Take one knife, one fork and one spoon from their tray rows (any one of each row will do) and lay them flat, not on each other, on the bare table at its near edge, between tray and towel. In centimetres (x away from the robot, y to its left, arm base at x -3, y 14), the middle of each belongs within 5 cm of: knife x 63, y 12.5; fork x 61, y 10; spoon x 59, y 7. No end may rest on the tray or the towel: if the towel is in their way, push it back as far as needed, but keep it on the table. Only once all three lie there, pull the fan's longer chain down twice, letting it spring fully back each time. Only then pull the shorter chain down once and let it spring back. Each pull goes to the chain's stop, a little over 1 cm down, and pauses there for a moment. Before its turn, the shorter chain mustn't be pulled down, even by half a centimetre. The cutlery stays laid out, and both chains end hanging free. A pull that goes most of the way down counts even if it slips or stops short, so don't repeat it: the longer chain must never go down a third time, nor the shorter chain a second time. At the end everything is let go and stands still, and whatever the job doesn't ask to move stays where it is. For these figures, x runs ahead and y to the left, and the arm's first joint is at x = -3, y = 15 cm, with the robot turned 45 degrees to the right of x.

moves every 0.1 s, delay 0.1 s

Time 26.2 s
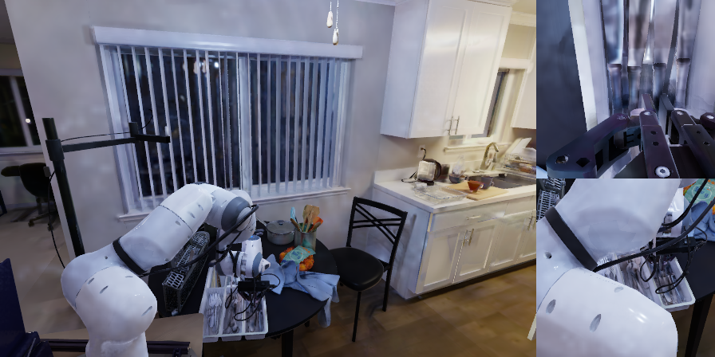C518 R483736498501600500400501498011e463582428

R497495494
R496489488
R497476490
R498463492
R500445495
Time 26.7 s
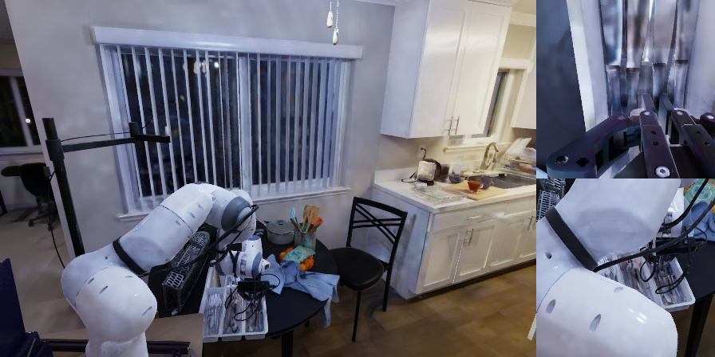C518 R482734498500600500400500498011e463579427

R503430496
R511422495
R519420493
R516439490
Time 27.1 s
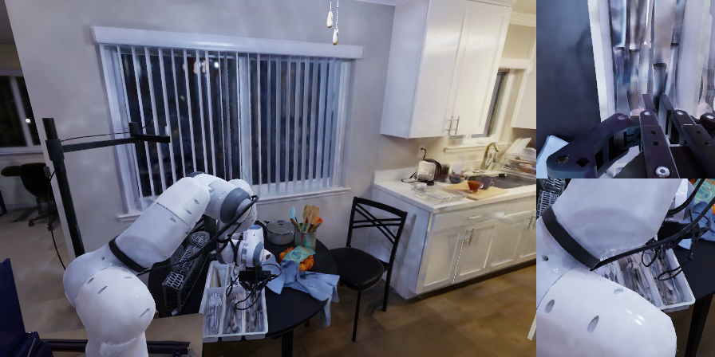C518 R485720501500600501400500498011e463572424

R509460488
R501478487
R495489488
R495491490
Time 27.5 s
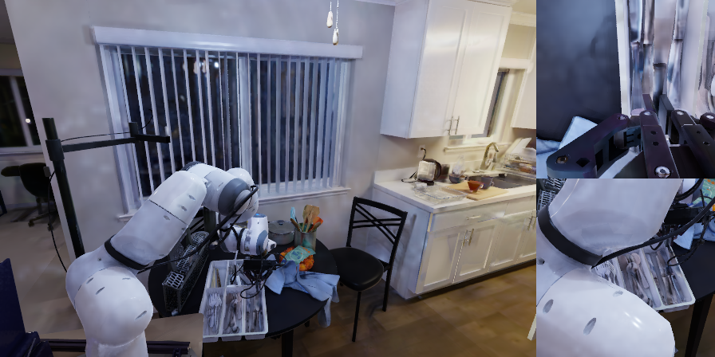C518 R488712500500600500400500498011e463565420

R497490492
R499488494
R500489496
R501492497
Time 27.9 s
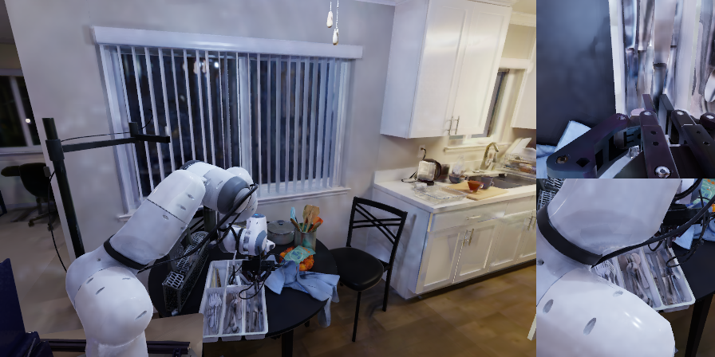C518 R487710498500600499400500497011e463563419

R501496498
R502500499
R502503501
R502504502
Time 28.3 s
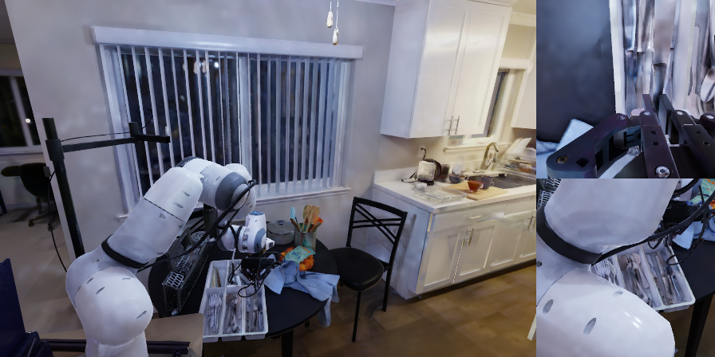C518 R487708497500600499400500497011e462562419

R501504503
R501504504
R500504504
R500504503
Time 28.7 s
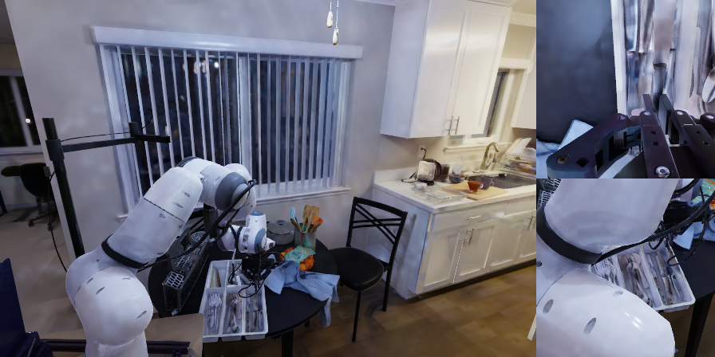C518 R488709497501600500400501497011e462562419

R500504503
R500503503
R500502503
R501501503
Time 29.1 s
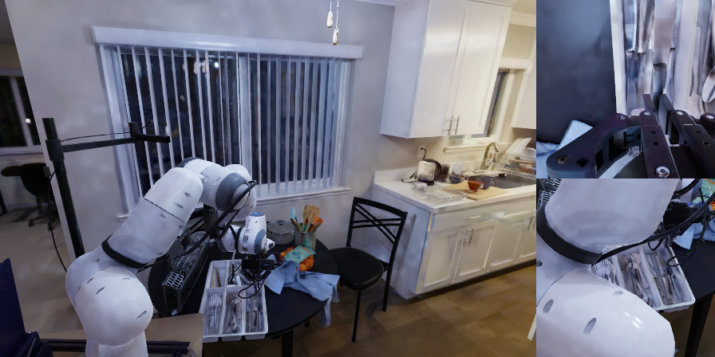C518 R487709497500600500400500497011e462562419

R501500503
R501500503
R501500502
hold
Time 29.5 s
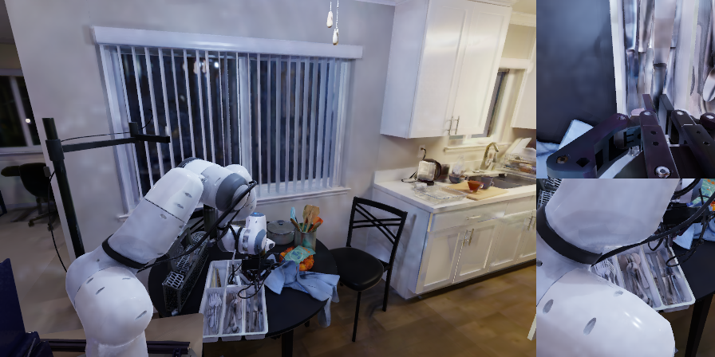C518 R487709498500600500400500498011e462562419

hold
hold
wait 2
R515500501500508500490
R529501504500516500490
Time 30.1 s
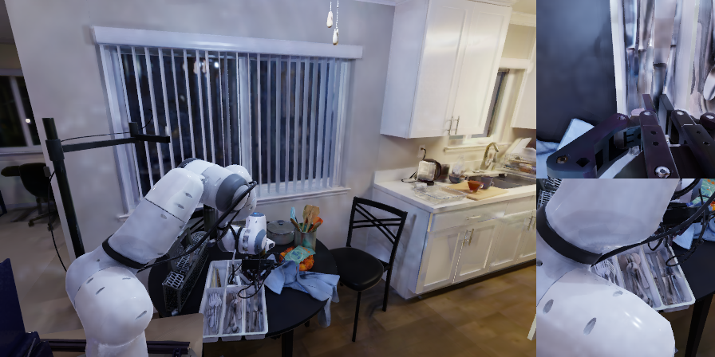C518 R488710498501600500400501499011e463563419

R541502506500523500490
R547504507499526500490
R548505508499527501490
R547506509499528502490
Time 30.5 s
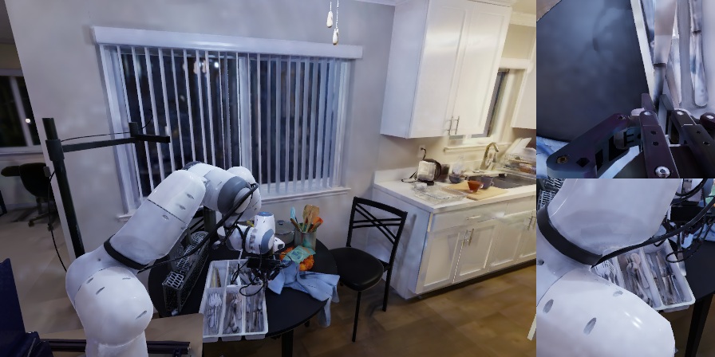C518 R501709500502600501403502523011e465566420

R547506510499528502490
R547506510499528502490
R546508510499529502490
R545509510499529502490
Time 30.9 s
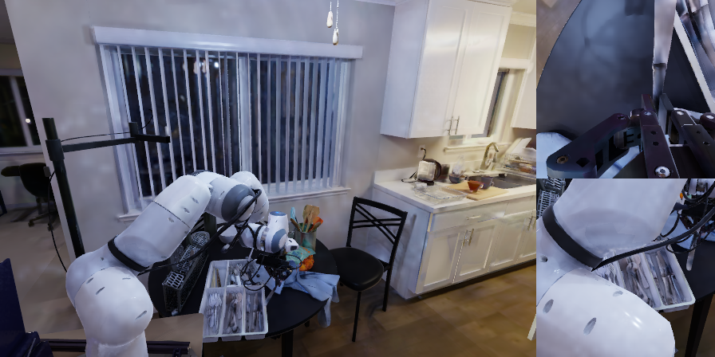C518 R517710503502600500415502553011e468574422

R540517509499526502490
R535523508500522502490
R525535507500515502490
R517545505499509502490
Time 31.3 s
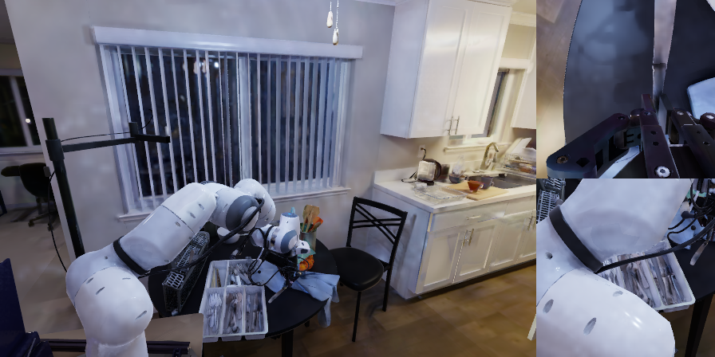C518 R526715504502600500427501568011e470583423

R510540504499504501490
R505539503
R503534503
R503530503
